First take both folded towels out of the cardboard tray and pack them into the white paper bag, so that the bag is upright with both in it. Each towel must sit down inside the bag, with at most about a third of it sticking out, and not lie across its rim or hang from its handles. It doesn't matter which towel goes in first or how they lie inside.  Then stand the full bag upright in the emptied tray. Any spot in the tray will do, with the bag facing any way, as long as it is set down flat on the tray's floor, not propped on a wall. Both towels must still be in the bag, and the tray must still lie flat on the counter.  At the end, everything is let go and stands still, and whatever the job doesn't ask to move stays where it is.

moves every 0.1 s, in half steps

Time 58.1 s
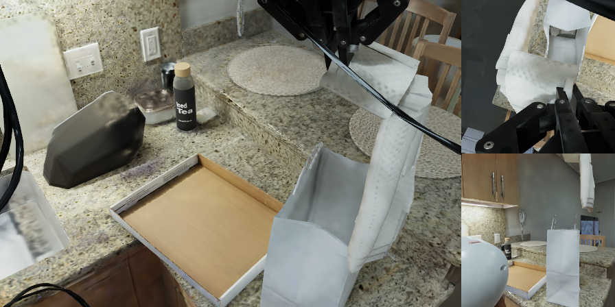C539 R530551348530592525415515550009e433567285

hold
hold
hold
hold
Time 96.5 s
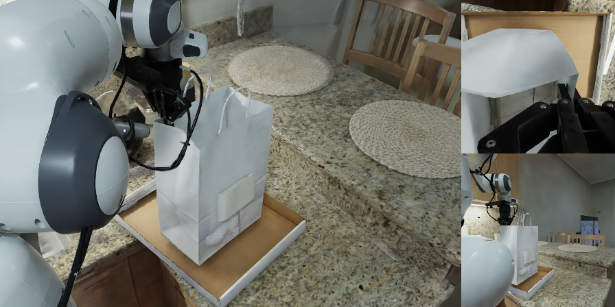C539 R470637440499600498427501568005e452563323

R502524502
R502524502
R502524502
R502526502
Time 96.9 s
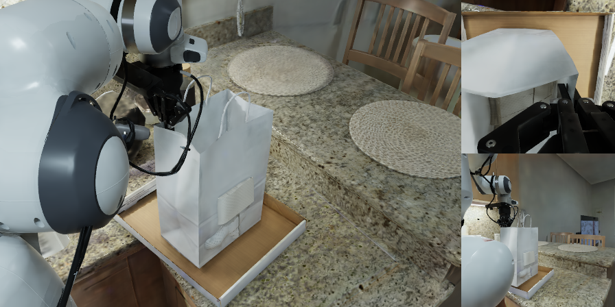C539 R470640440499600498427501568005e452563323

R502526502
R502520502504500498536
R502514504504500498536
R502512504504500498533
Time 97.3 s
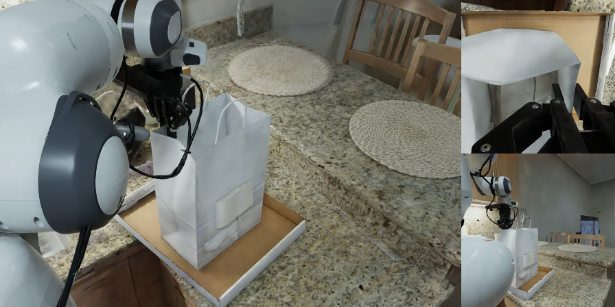C539 R470641440499600498427501568017e452563323

R502512504504500498523
R502512502504502498513
R502512502
R502512500
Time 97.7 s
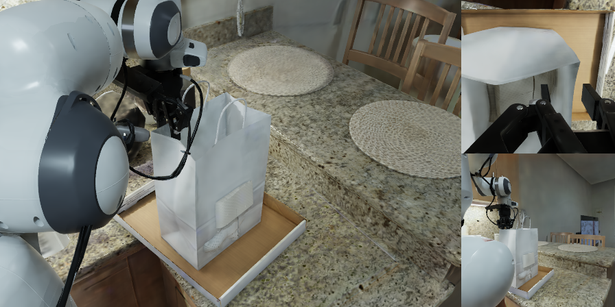C539 R470642440499600499427500568040e452563323

R502508498
R500502498
hold
R500496496
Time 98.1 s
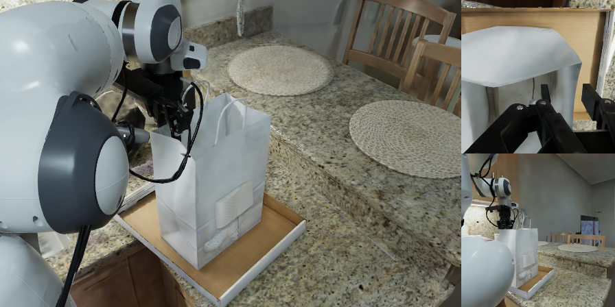C539 R470643441500600499427500569040e452563323

R500496496
R500498496
hold
hold
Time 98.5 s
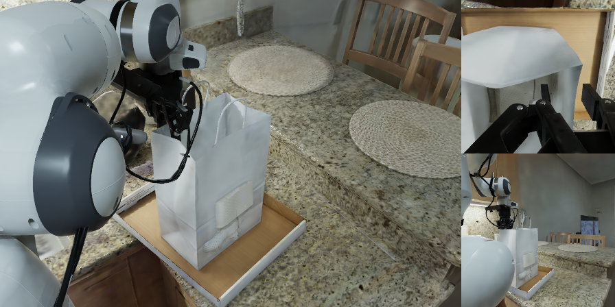C539 R470643440500600500427500569040e451563322

hold
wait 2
R502454502
R502410502
R493370491500498502514
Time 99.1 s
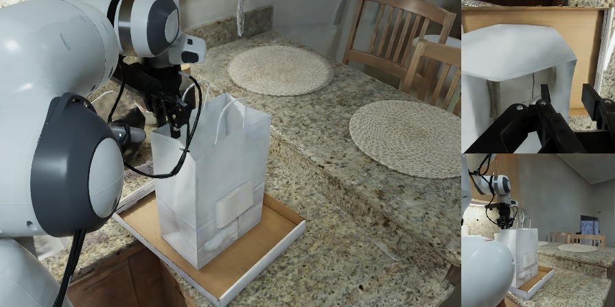C539 R470638441501600501427500569041e451563321

R484348478500498502514
R475344467498498504527
R466346461498498504517
R471394471495500506516
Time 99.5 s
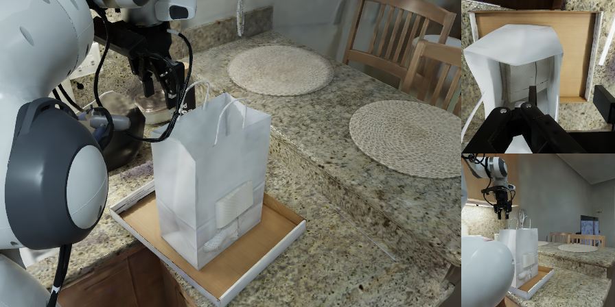C539 R468618437503600502427501568063e448562318

R477440484495500508507
R484480494495500510500
R488498501495500510500
R490502501495500510500
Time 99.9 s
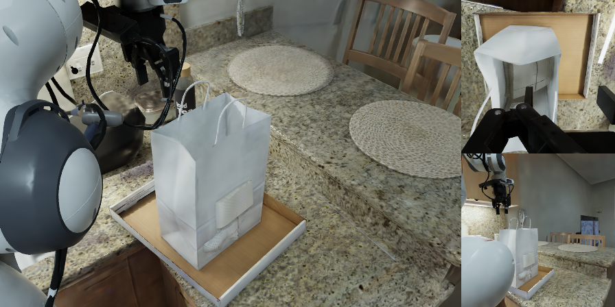C539 R467610435504600502427501569070e447562317

R490500501495498510500
R492498501495498510500
R494496503497498506500
R498496504
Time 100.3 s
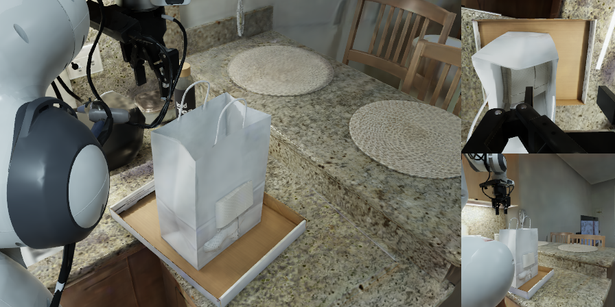C539 R466611435500600500427500569070e448562318

R498496502
hold
hold
hold
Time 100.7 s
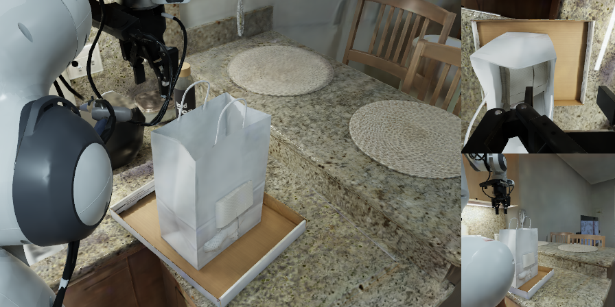C539 R465610435500600500427500568070e449562319

hold
hold
hold
hold
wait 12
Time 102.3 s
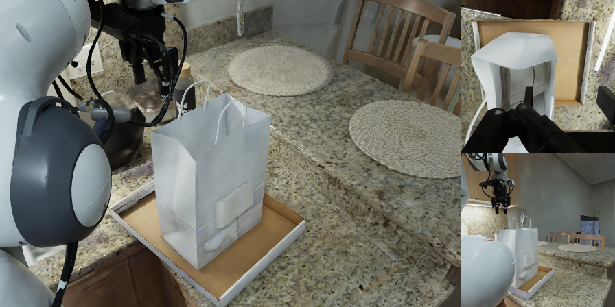C539 R465610435500600500427500568070e449562318

hold
hold
hold
hold
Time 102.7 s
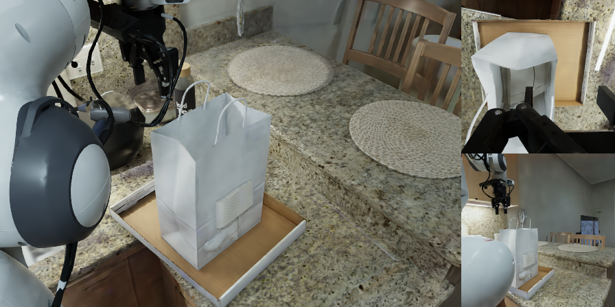C539 R465610435500600500427500568070e449562318

done
